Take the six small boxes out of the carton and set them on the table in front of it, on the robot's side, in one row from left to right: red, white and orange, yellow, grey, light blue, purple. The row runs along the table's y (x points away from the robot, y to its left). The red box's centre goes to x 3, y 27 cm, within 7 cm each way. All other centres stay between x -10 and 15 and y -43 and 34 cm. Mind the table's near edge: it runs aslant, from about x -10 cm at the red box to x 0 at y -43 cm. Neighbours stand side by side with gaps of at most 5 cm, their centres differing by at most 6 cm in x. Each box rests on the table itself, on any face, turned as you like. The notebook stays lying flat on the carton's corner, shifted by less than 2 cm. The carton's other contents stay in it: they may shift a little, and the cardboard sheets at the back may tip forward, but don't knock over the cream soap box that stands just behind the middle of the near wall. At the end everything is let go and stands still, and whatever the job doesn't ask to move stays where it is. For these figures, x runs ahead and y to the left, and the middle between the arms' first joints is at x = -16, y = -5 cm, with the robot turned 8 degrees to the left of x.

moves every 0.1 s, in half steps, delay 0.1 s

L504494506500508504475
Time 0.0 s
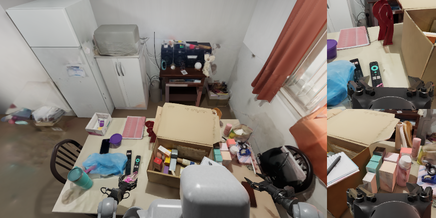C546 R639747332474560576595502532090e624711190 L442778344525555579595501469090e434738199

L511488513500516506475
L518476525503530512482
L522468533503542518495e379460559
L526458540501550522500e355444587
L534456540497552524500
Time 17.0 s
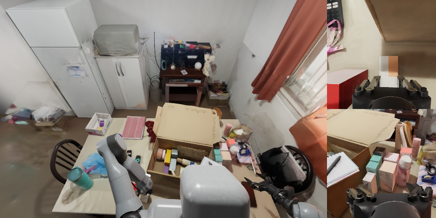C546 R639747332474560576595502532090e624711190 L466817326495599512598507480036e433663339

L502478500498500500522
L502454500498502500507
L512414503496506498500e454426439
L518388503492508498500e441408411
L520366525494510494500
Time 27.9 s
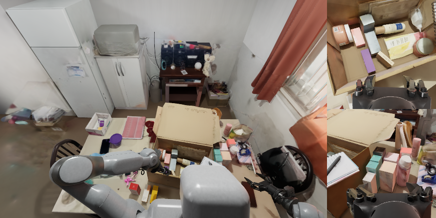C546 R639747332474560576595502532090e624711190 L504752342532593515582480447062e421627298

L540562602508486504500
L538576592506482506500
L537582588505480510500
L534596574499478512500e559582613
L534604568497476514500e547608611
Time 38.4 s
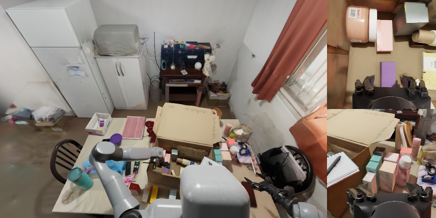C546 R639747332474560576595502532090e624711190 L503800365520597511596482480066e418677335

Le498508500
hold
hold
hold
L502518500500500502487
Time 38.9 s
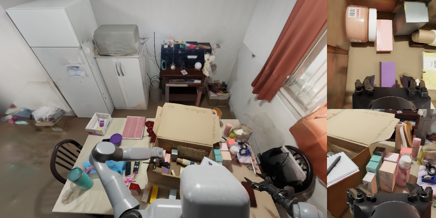C546 R639747332474560576595502532090e624711190 L503800365520597511596482479066e418678336

L506536502500498502487
L508548500500500502490
L508552498
L506546498e507544510
L504538498e500542504
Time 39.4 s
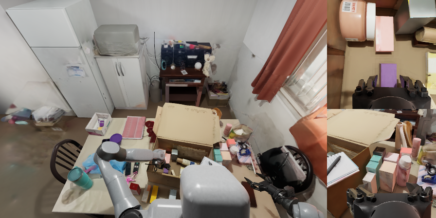C546 R639747332474560576595502532090e624711190 L504808366519597512597484480054e421682338

L506522500
L504514500502498500500
L504506500
L502502496
hold
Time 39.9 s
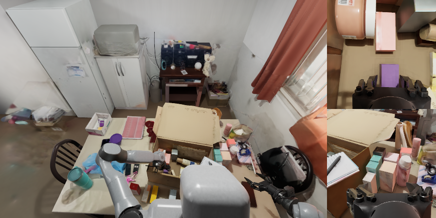C546 R639747332474560576595502532090e624711190 L504814366519597512597484481054e421688339

hold
hold
L502500498500500500460
L502500498500500500460
L502500500500500500460
L502500500498500500466
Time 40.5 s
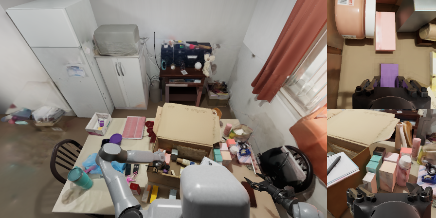C546 R639747332474560576595502532090e624711190 L505814366519597512597484481035e421688339

L502478502500502498466
L502456504500504496467e475492481
L509414510503506490490e458474468
L515386515505506486490
L527364518509508481490
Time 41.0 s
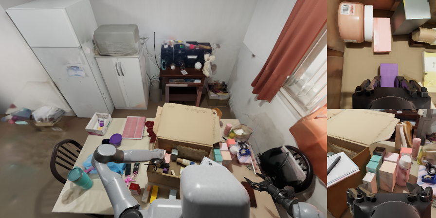C546 R639747332474560576595502532090e624711190 L505806366521597511596482478033e417686336

L533358518511510479490
L541354510511512477490
L547356507513512477490
L552358495513514475490
L553358487512516473490
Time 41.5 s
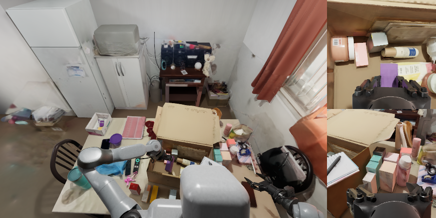C546 R639747332474560576595502532090e624711190 L515768368542589516587466466033e407674324

L552368465511516475490e477456455
L549380449509516477490e481454457
L541418415505518480490
L534450392501520482490
L528484364493522488490
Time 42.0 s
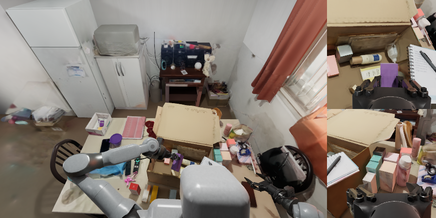C546 R639747332474560576595502532090e624711190 L527741355561578514573451451033e401667314

L523504356490522493490e489490477
L516526357484522497490e499482490
L506542363482520503490
L504570396483512511490
L503590420485508515490
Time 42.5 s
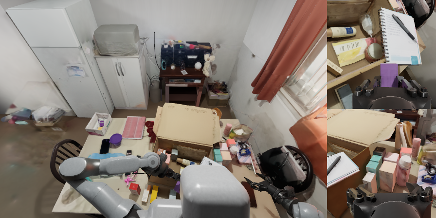C546 R639747332474560576595502532090e624711190 L531744324565576496562444445033e399666311

L507620455489496523490e583486589
L513638479496486530490e615496611
L506646492502478538490
L506640496504470538490
L502634494504468538490
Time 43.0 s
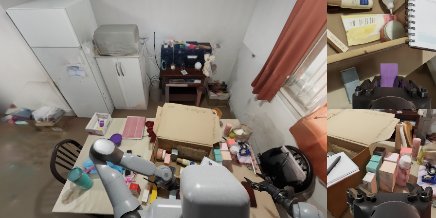C546 R639747332474560576595502532090e624711190 L534778315544590498580459456033e425668336

L500632494506468538490e625624575
L500618496506474532490e595642550
L509602489503476524490
L506578500505482518490
L502564498503486514490e536590502
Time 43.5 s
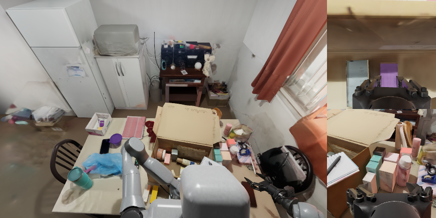C546 R639747332474560576595502532090e624711190 L534807314517598511596486477033e453692351

L498544502503490510490e502584494
L504528496500494506490
L502512502
L502504504e494514496
Le488512497
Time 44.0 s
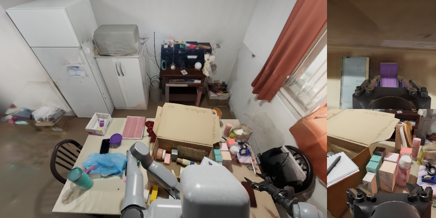C546 R639747332474560576595502532090e624711190 L534815313509599514598493482032e458705351

hold
hold
hold
L498500502500498500528
L498500502500498500528
L500478500498502496524
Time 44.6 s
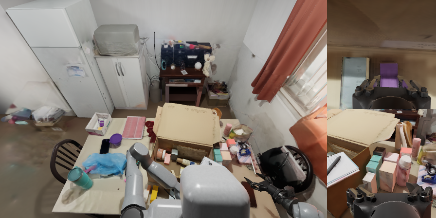C546 R639747332474560576595502532090e624711190 L534815314509599514598494482034e457706351

L500456500498506492508e458490495
L502418502497514484500e425468488
L504390500495522478500
L514368501496530470500
L522360503498536464500
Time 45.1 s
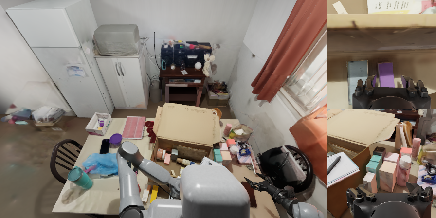C546 R639747332474560576595502532090e624711190 L534801314519598509595484473059e444700349

L524356505500538462500e378458441
L525356509504536460500e386472433
L517362513506528464500
L505368520510522469500
L495394544515510479500
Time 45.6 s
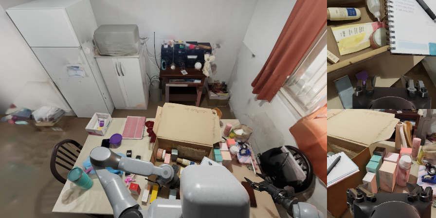C546 R639747332474560576595502532090e624711190 L539763316553585497569454445059e414687333

L486416567517500487500
L482452601518488497500e476462467
L480478629518480505500e495458486
L474504642515474513500
L475518644511472517500
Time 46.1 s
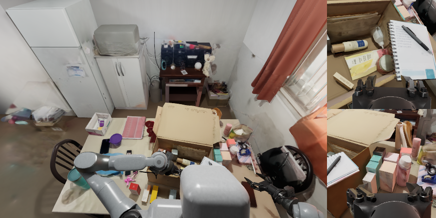C546 R639747332474560576595502532090e624711190 L535748338557581512571459442059e406678325

L476528642507472520500
L476530640505470522500
L472536638503470524500e563470544
L472540638501470524500e569474546
L470558632496468526500
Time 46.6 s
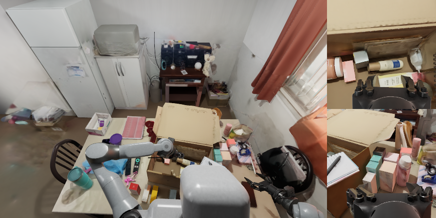C546 R639747332474560576595502532090e624711190 L529756373535589529589478461059e418674334

L471574622492468529500
L477592590488474527500
L484600561485478523500
L490590533487482517500e556570535
L493576518491488513500e538576526
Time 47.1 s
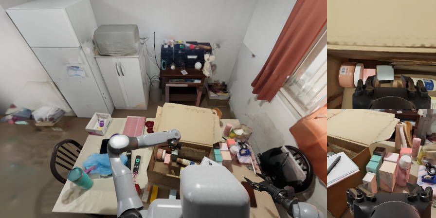C546 R639747332474560576595502532090e624711190 L524776395508596525598496483059e438677346

L502548506492492506500
L504528504494496504500
L502510504e506526504
L500506500e498522500
L504502498
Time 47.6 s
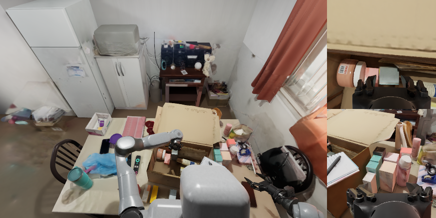C546 R639747332474560576595502532090e624711190 L523785397501598521599501488059e443687349

hold
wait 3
L500518502500500500509
L500536504500500500509
L500550500500500500507
L500554500e504546502
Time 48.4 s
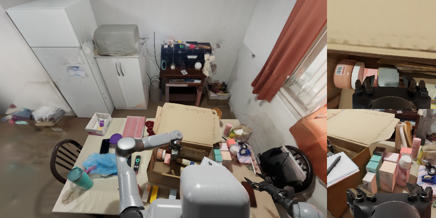C546 R639747332474560576595502532090e624711190 L523790398502598521599500488067e444691349

L500546500e504544500
L502536498
L502520502
L504514500
L502508500
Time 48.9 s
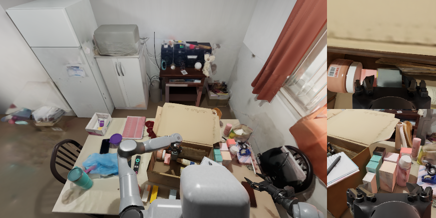C546 R639747332474560576595502532090e624711190 L523798398502598521599501488068e444698349

L502504500
L502502500
hold
hold
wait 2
L500502498500500500460
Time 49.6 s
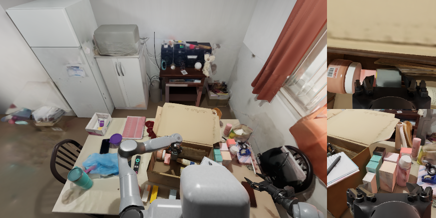C546 R639747332474560576595502532090e624711190 L524799398502598521599501488068e445698349

L500500498500500500460
L500500500500500500460
L500500500500500500460
L498480496502504498460
L494458494504508496460
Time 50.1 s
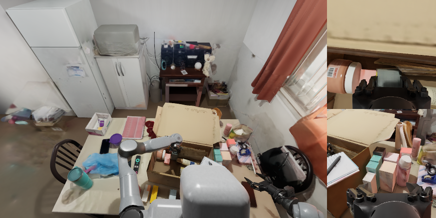C546 R639747332474560576595502532090e624711190 L524799398502598521599500488047e443697349

L487416489509514489490
L487388483513520481490
L492370460513524475490
L498368440510526471490
L509372421508526469490
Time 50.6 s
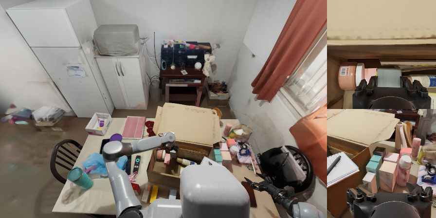C546 R639747332474560576595502532090e624711190 L520776392519594526595488473047e425689341

L515380413506524468490
L518388401502524468490e422462429
L516392399502522468490e429460426
L514400395500520470490
L513408387496518470490
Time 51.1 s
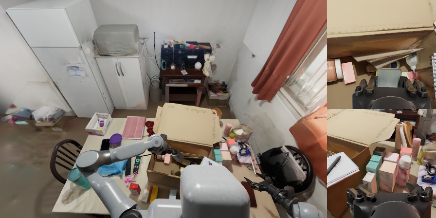C546 R639747332474560576595502532090e624711190 L524748369550584521581463454047e404681323

L517416381494518472490
L515422377494518472490e453486425
L508450373489516479490e462484432
L498478374485514487490
L489518386482512499490
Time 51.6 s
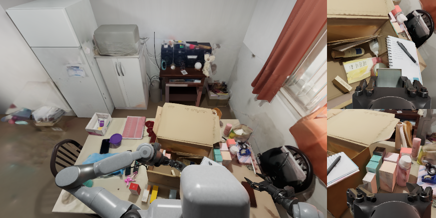C546 R639747332474560576595502532090e624711190 L527731338570571506563442448047e392680306

L480544403480508507490
L462580436481502517490e493492484
L448602463483498525490e500486494
L435616490488492533490
L432620502492490537490
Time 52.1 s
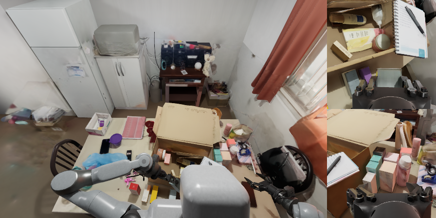C546 R639747332474560576595502532090e624711190 L520746321563578493567441455047e390680301

L428616506498486538490
L426612510504482540490e518478529
L436602510510480539490e531472548
L443596513514478539490
L468584506514478533490
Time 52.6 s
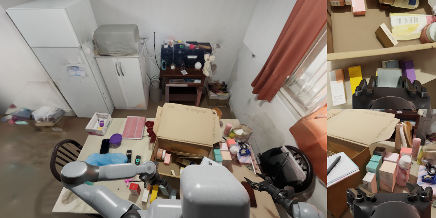C546 R639747332474560576595502532090e624711190 L502775325533594502589470467047e394677309

L486580499512480529490
L500568492509484521490
L506558492507486516490
L508546494507490512490
L508540496507492510490e545548541
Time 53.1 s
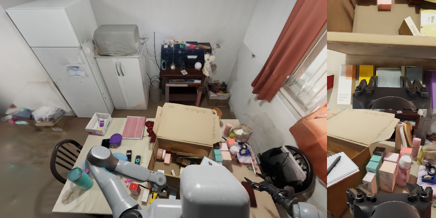C546 R639747332474560576595502532090e624711190 L498794326508598517598495482047e412681331

L506528498504494506490e525542523
L508518498
L504506504
hold
hold
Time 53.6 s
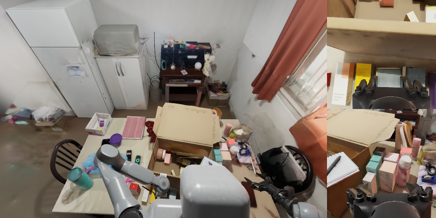C546 R639747332474560576595502532090e624711190 L499800325503598520599500486047e419689337

hold
L500500502500498500533
L500498502500498500533
L500480498500500500529
L500462496500500500511
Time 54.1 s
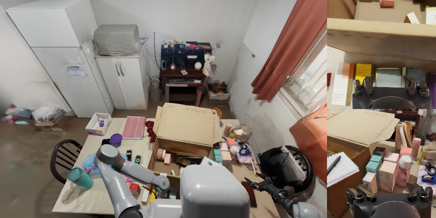C546 R639747332474560576595502532090e624711190 L499800325503598520599500487073e419688337

L502436494
L500418494
L502422496
L502436496
L502458496
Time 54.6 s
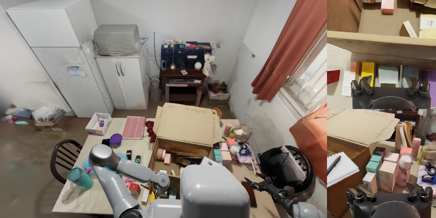C546 R639747332474560576595502532090e624711190 L499784323503598520599500487079e415680334

L502472500
L500486500
L500494500
hold
hold
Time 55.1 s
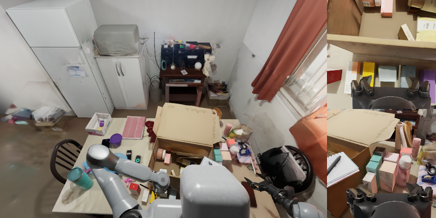C546 R639747332474560576595502532090e624711190 L499779323503598520599500487079e414677332

hold
hold
hold
hold
hold
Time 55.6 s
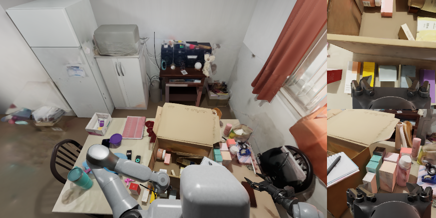C546 R639747332474560576595502532090e624711190 L499779323503598520599500487079e414677332

hold
hold
hold
hold
hold
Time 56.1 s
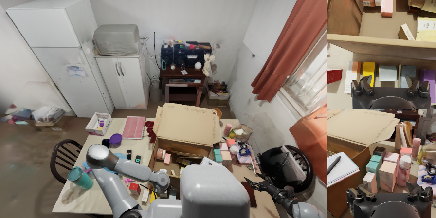C546 R639747332474560576595502532090e624711190 L499779323503598520599500487079e414677332

done
